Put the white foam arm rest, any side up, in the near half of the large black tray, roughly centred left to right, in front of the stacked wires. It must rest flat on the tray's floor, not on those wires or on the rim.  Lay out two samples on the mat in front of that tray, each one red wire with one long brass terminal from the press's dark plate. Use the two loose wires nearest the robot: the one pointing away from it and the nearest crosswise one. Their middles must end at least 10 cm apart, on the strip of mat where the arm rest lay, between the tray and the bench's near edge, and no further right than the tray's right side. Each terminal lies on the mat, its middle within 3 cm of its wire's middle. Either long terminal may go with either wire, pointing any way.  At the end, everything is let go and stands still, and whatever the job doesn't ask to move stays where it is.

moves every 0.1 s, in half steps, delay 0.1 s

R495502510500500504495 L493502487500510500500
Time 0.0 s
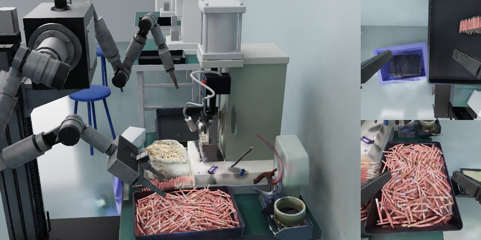C523 R488672529576565504508498400092e367649508 L496665734533594504510500400092e435651736

R495500518499498508495 L486502473500520500500
R487502539499496518489 L468508443500540502500
R480504559498494528489 L452512420502558504500
R474502578497492536489 L443514407502566504500
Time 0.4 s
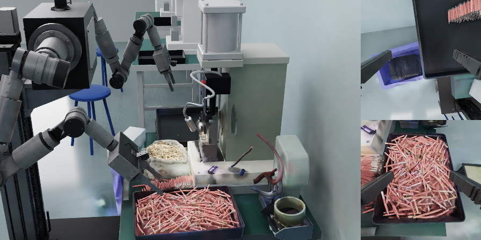C523 R483674537565576505511497401080e383656514 L489667723532595494482500402092e433653735

R471502588497490540489 L441514401502570504500
R471500596497490542489 L439516399502572504500
R469502598495490542489 L437516399502574502500e492506501
R469504598495490542489 L437516401502574502500e498502504
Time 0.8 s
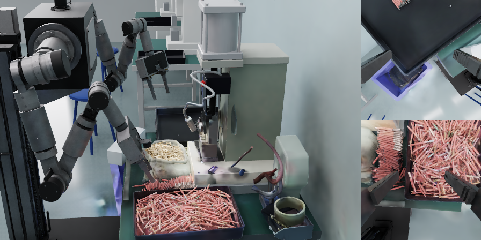C523 R476676555537593505518498402066e417663533 L476670701523595480434500425092e430655733

R465506594493492544489 L439516403504572502500
R463514593493494542489 L439514401504572502500
R463524589493496538489 L439514401504572502500
R462540575496500530489 L439516401504572500500e524494472
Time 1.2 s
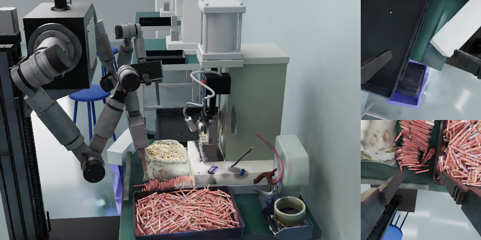C523 R467680574506600500522499403050e431660550 L462674680508596474405499470092e432656729

R465552560498506522489 L441514403502572500500e525492460
R471558542499506516489 L445512410504568500500
R478556528499504510489 L448512416504562498500
R487542515500504504489e459504513 L462508439502544498500
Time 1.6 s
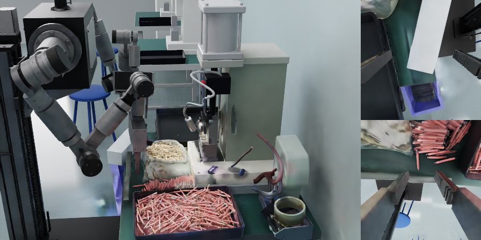C523 R462690583494600498519500402037e426659556 L451676663496597475401499514092e436655722

R496528506500500500489e469502510 L479504462500528498500e490506449
R500512504500500500489 L491502483500514498500e485508463
R500502504500500500489 L496500496
R500498504502500500492
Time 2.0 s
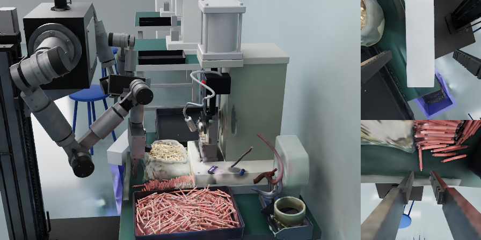C523 R460695584493600498518499402020e420660557 L447677655491597476405500532092e435655714

hold
R502500504
R502500504
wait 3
R508512503500494500500 L500514496
R516522505500490500500 L501530492
